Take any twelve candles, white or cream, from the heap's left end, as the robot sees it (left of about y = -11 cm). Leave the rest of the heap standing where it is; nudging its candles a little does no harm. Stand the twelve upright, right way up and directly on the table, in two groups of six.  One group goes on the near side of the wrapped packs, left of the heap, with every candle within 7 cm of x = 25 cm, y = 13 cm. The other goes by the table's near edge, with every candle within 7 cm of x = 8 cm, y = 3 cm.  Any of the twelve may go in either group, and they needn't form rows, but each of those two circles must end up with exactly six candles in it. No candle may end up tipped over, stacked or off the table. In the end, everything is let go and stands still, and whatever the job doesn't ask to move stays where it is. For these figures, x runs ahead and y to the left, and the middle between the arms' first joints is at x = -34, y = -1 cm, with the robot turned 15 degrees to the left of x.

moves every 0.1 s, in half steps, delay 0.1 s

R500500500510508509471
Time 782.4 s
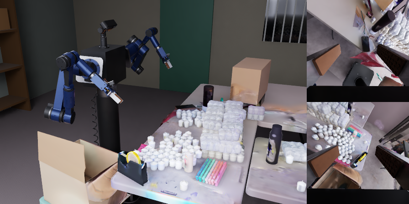C520 R460624590572564474496467406075 L537638829552583481515469406075

R497504499519518516471
R487518499519518529479
R492508496518518525500
R495504498517516523500
R497504499518518521500
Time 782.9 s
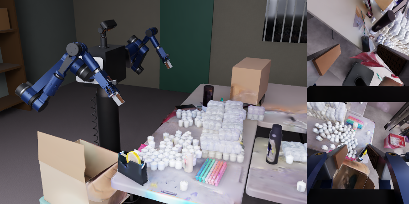C520 R460625591556580478482485403044 L537638829552583481515469406075

R497504499518518521500
R496504500521518522500
R497502497521518522500
R497502497520518520500
R497504499511510513500
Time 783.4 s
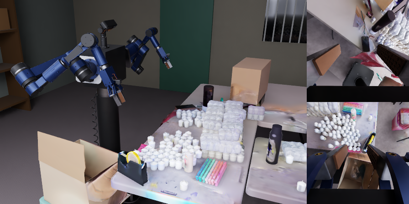C520 R460624591540591486468499405044 L537638829552583481515469406075

R499504498
hold
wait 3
R501500497
R510496492498502501500
R522490485
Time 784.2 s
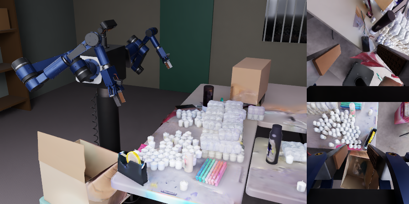C520 R460625590535593487465500406044 L537638829552583481515469406075

R538486482496502500500
R552486479494504500500
R564486476494504502500
R577488478494504502500
R589492482
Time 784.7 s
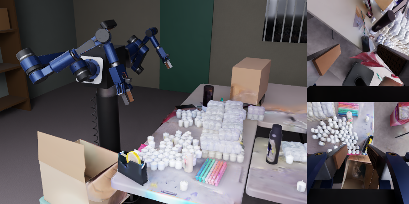C520 R475621584534592482461496408044 L537638829552583481515469406075

R600500488494502500500
R611510495494502500500
R620520507494500502500
R627532519
R631546530
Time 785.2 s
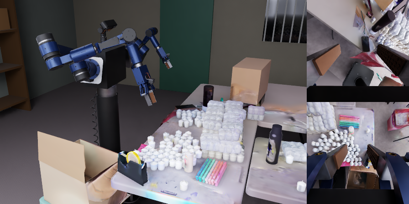C520 R502623583534591478459493409044 L537638829552583481515469406075

R631562543498498501500
R628578557
R619592569
R610602578501496502500
R599610587503494501500
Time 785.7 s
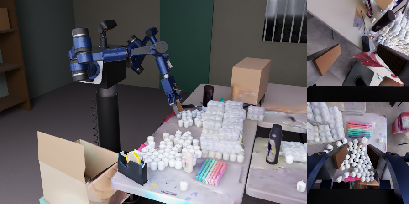C520 R539643598535591477460493409044 L537638829552583481515469406075

R584616595503494503500
R569618598505494502500
R556614599505496502500
R540608592505496502500
R531598589505496502500
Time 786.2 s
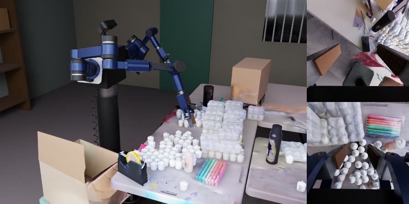C520 R557672622535592483463497407044 L537638829552583481515469406075

R520584576505498502500
R512568566504496500500
R507550547
R503530526503500501500
R500512511
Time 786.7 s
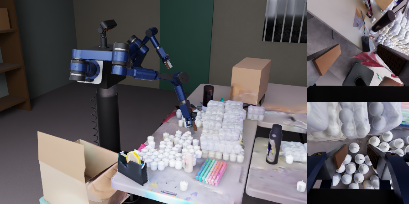C520 R560687636535593486465499406044 L537638829552583481515469406075

hold
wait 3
R503512503
R508522504500498500500
R506528504
R505528502
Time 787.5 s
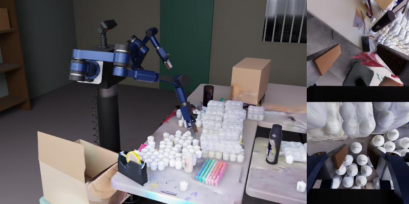C520 R562691637535593487465500406044 L537638829552583481515469406075

R505528502
R504528500
R504528499
R504528499
R503528501
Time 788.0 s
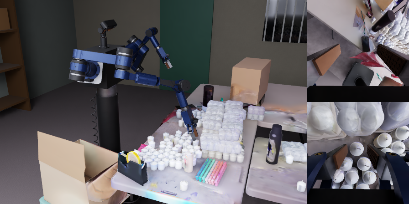C520 R563698637535593487465500406044 L537638829552583481515469406075

R503528501
R502524499
R500520500
R500512500
R500508500
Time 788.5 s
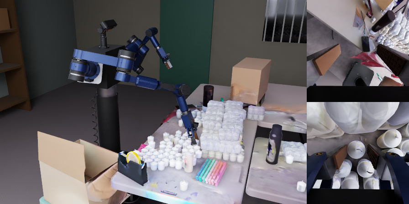C520 R563703637535593487465500406044 L537638829552583481515469406075

R500504500500500500481
R500502500500500500481
R500500500500500500487
R502500499498500501489
R498496501500500500489
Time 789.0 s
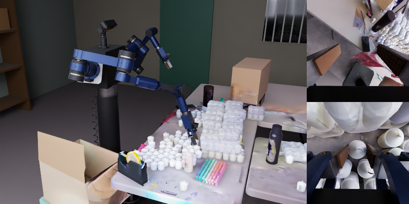C520 R564704637535593487465500406037 L537638829552583481515469406075

R501498502499498498489
R500466500
R500432500
R504414499
R504412499
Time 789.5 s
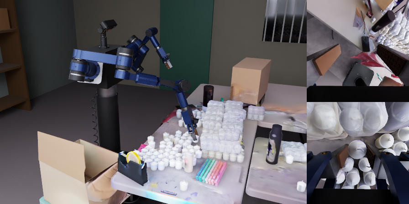C520 R563693638535593487466500406037 L537638829552583481515469406075

R504448499
R502486499
hold
hold
hold
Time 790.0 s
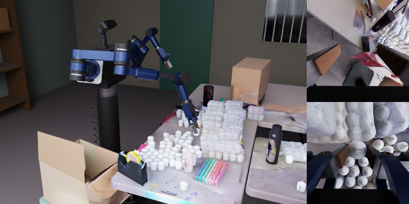C520 R564686638536592487466500406037 L537638829552583481515469406075

hold
R495500515501494502490
R479504559501478502490
R458508610500458500490
R433508647500442500490
R411506663500434500490
R395504661500434500490
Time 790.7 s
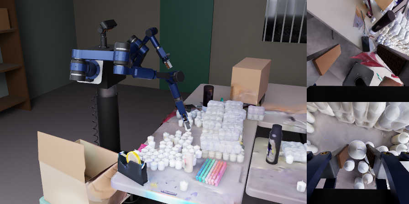C520 R549688668536593502507500400037 L537638829552583481515469406075

R390502641500440500490
R404500608500452500490
R438500564502470499490
R474500522502490499490
R496500501
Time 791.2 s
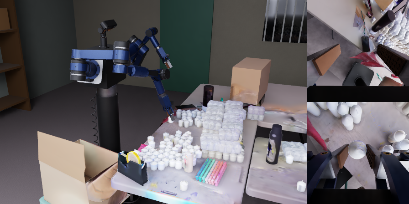C520 R530688691534593516542500409037 L537638829552583481515469406075

hold
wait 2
R501510504
R502520506498498501490
R500526506
R501528508
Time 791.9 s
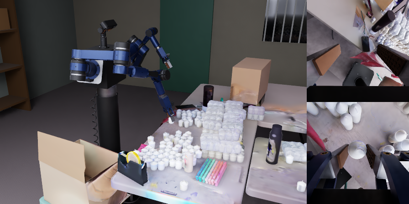C520 R530691691534593515542500409037 L537638829552583481515469406075

R501526508
R501526508
R503526507
R501526508
R501526508
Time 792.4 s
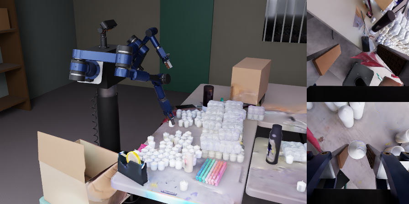C520 R531698693534593515542499409037 L537638829552583481515469406075

R501528508
R500524506
R500518504
R501514502
R501512502
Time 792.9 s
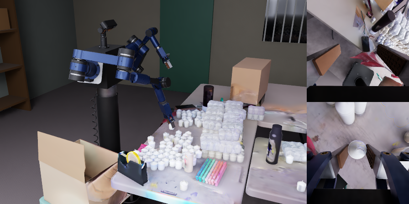C520 R531703694534593515542499409037 L537638829552583481515469406075

R501506502500500500514
R499502503500500500509
R498500501500500500506
hold
hold
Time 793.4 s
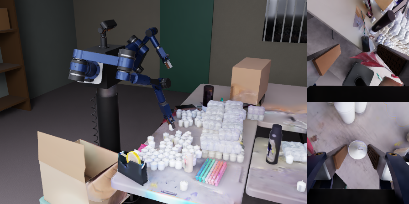C520 R531704695534593515542499409044 L537638829552583481515469406075

hold
R497466497
R492432495
R506416476
R518416461
R516450473
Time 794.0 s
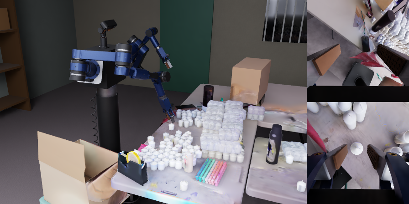C520 R532689692534593516542500409044 L537638829552583481515469406075

R507484491
hold
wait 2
R505502496501502502500
R517504483499508503500
R535508468496514506500
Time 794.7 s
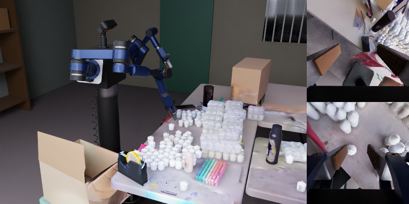C520 R534687688534593514540500408044 L537638829552583481515469406075

R549510454495518508500
R556512443495522508500
R558512432495526510500
R556512426496530512500
R551510425497532514500
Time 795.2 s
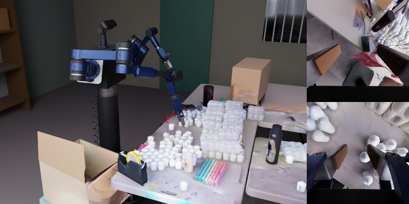C520 R549690672527596503518498402044 L537638829552583481515469406075

R544508428499530515500
R535506434501530515500
R526504439500528513500
R518502446502524512500
R512500457503522509500
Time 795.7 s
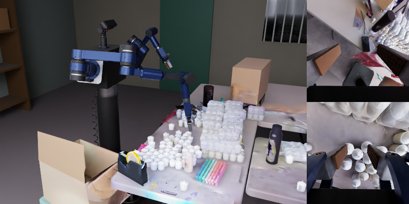C520 R557691654514599498492499400044 L537638829552583481515469406075

R506500466503518507500
R504500475502514506500
R503500486501508504500
R501500497
hold
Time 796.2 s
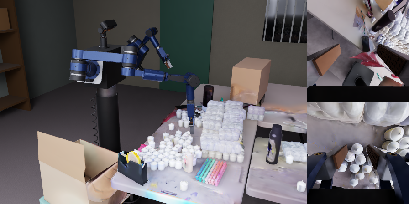C520 R559691648509600498482500402044 L537638829552583481515469406075

hold
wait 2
R504510499
R508520499
R509524501
R507524502
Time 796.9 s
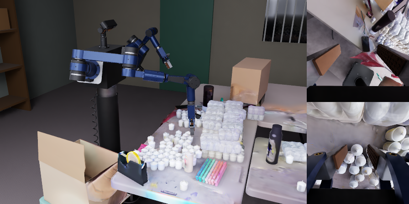C520 R559694648508600498482500402044 L537638829552583481515469406075

R505526502
R504526500
R504526499
R502526499
R493522503
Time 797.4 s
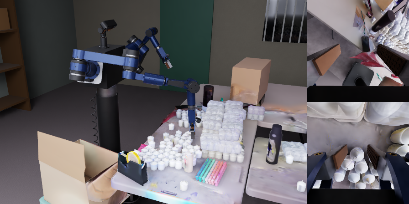C520 R560700647510599499481501402044 L537638829552583481515469406075

R486518503
R484514504
R484510504
R489504500
R495502498
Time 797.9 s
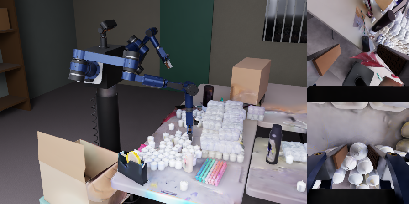C520 R556704649508600499482500402044 L537638829552583481515469406075

R497502499500502500481
R498500501500500500481
R500500500500500500487
R500500500500500500491
R500500500500500500491
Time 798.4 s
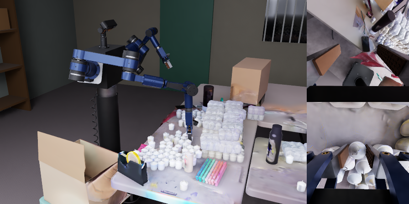C520 R556704650508600499482500402035 L537638829552583481515469406075

R500500500500500500491
R510466498
R519432495
R516420498
R504424500
R501456502
R504486499
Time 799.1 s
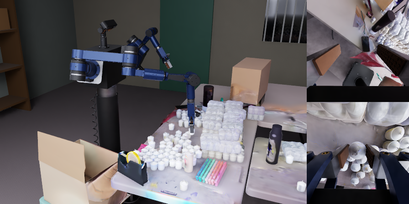C520 R559688648509600498482500402035 L537638829552583481515469406075

hold
hold
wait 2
R496500508
R488500530500492500490
R476502556500484500490
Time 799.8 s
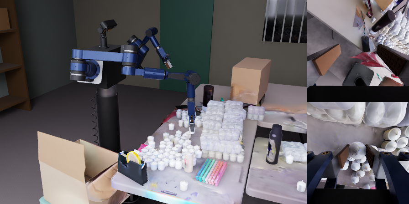C520 R557688651508600499484500401035 L537638829552583481515469406075

R465500577500478500490
R450500595500474500490
R436500603500472500490
R423500603500468500490
R414498600500468500490
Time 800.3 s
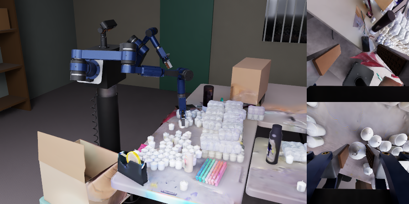C520 R542689676508600501509500400035 L537638829552583481515469406075

R408498590500468500490
R409498577500470500490
R420498560500476500490
R437498543500482500490
R463498522500490500490
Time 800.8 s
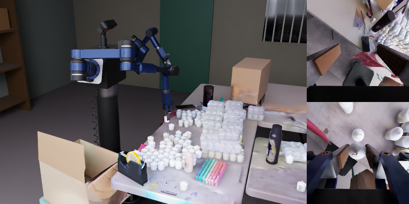C520 R520689695507600502532500405035 L537638829552583481515469406075

R488498507
hold
hold
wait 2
R501512504
R502522506501500497490
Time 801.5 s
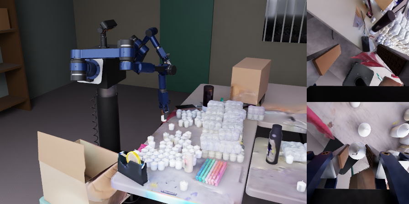C520 R519689695508600503534500406035 L537638829552583481515469406075

R501526508
R501526508
R501526508
R500526506
R500526506
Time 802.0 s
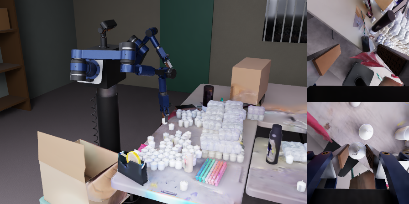C520 R520695697509600503533500406035 L537638829552583481515469406075

R501528508
R501528508
R501526508
R500522506
R500518504
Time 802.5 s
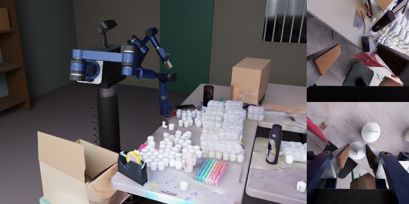C520 R520702699509600503533500406035 L537638829552583481515469406075

R501514502
R501512502
R499506503498500501514
R498502501498500501510
R501500502500500500508
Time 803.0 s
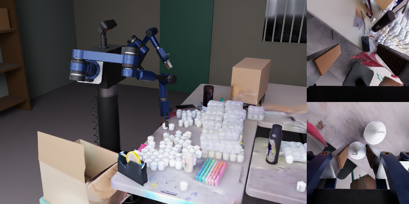C520 R521704700509600503533500406043 L537638829552583481515469406075

hold
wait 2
R497466499
R495432498
R505428479
R513436459
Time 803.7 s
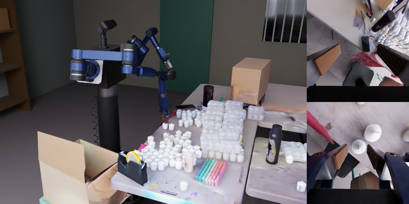C520 R520696700508600503534500406043 L537638829552583481515469406075

R509464471
R504490492
hold
hold
hold
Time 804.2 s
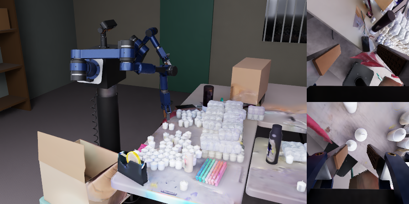C520 R522689695509600503533500406043 L537638829552583481515469406075

R511500489
R537500463501502502500
R566502424501504502500
R589504388500508500500
R594506358500510500500
R588506339501508502500
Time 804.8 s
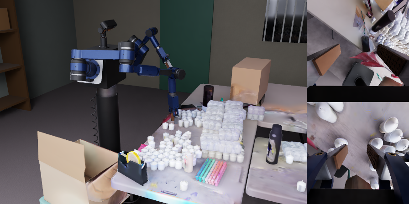C520 R539690673508600503531500405043 L537638829552583481515469406075

R575506334500508500500
R558504346500510500500
R538504373500508500500
R520502422
R506502470
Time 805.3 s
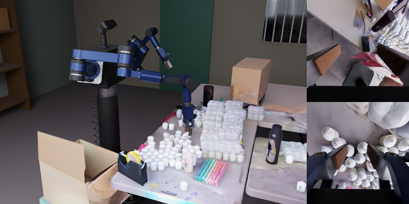C520 R553691637509600502525500403043 L537638829552583481515469406075

R500500496
hold
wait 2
R504510500
R510520498
R509526501
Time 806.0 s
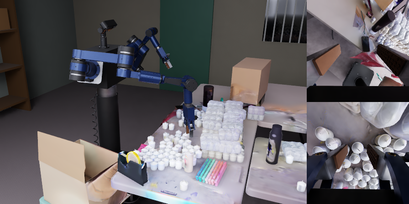C520 R553693637508600502525500403043 L537638829552583481515469406075

R508526504
R506526504
R505526502
R505528502
R503528501
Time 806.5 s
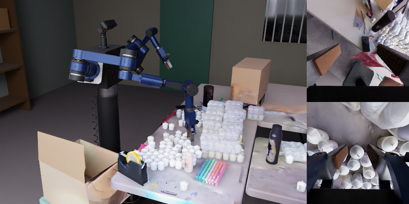C520 R555699637508600502525500403043 L537638829552583481515469406075

R491524499
R484520497
R483512496
R485508493
R490504495
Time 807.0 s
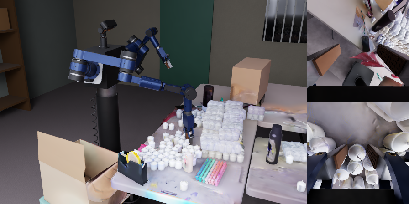C520 R552704638508600503525501403043 L537638829552583481515469406075

R492502496
R497502497500500500482
R499502498500500500482
R500500500500500500487
R500500500500500500490
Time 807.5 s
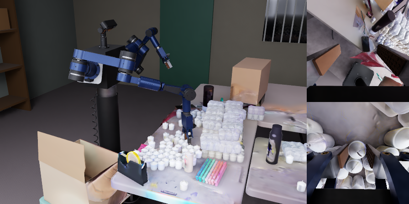C520 R551704637508600503525501403036 L537638829552583481515469406075

R500500500500500500490
R500500500500500500490
R510466503
R519432506
R517420504
R504424500
R501456497
